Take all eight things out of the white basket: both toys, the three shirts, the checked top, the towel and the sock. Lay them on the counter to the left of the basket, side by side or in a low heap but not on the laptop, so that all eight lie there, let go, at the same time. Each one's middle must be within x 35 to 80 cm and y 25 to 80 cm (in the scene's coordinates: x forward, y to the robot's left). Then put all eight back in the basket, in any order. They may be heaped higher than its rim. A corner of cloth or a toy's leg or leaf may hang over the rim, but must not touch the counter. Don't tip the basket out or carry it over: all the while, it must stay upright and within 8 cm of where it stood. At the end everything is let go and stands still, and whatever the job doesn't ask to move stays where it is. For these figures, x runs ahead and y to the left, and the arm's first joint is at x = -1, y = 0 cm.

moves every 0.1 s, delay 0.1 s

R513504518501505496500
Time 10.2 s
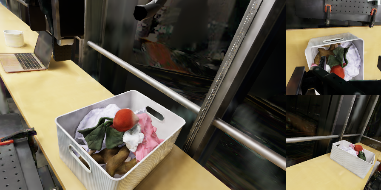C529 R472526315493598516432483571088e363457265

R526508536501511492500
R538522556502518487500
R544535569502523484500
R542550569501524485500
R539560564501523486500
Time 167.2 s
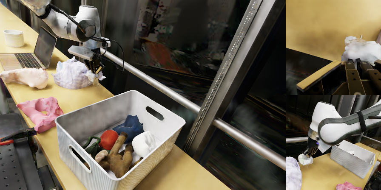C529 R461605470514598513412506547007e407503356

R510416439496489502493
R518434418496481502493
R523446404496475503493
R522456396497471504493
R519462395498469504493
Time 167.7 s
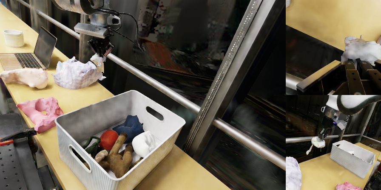C529 R472577453512598513405507531007e408482342

R516468396499467503493
R514473399500467502493
R514479401500466502493
R514483403501466502493
R515489403500466502493
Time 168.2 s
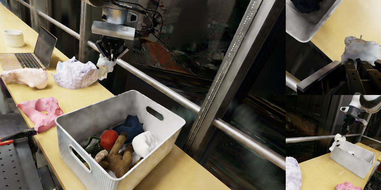C529 R486568418503599514400504493007e410467322

R515493404500466502493
R515500405499466502493
R516505407499466502493
R516514409499467502493
R516520412499467502493
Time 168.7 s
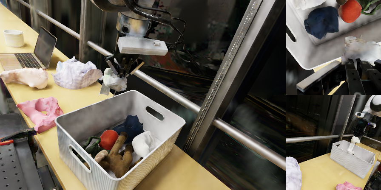C529 R500569384496599513411502454007e411462310

R515530417499469502493
R515537421499471502493
R514548430499476502493
R516557437500481502493
R514563450501489500493
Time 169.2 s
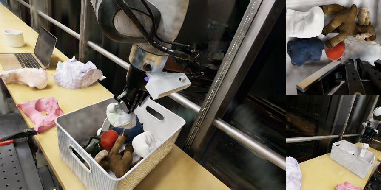C529 R509583352490599509431499427007e417463305

R513566461501495500493
R506556477
R501544490
R498529499
R498518503501498498493
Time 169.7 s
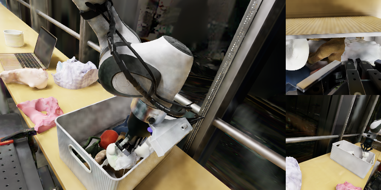C529 R514606339488599508435498424007e428471306

R498514504502498498493
R497514504502498499493
R496513503502497499493
R496511503502497499493
R497506503502497499493
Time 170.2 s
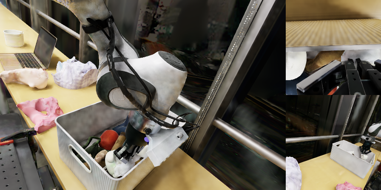C529 R514613339489599508435498424007e431474308

R497502503
R497498503502498499524
R498496503502498499524
R497496503502498499523
R497496503502498499513
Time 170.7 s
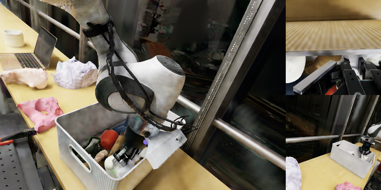C529 R514614339489599508435499424023e432475309

R497496502
R496496500
R496496499
R496496499
R496497499
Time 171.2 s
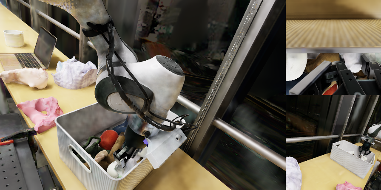C529 R514614340489599509436500423031e432475308

R497497500
R498499500
hold
hold
hold
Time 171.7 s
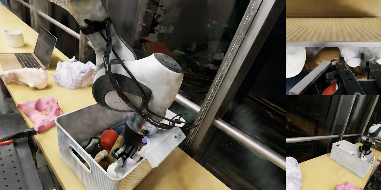C529 R513613340489599509436500423031e431473307

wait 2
R499480502
R498459503
R486437513
R473423521
R451427536498498503500
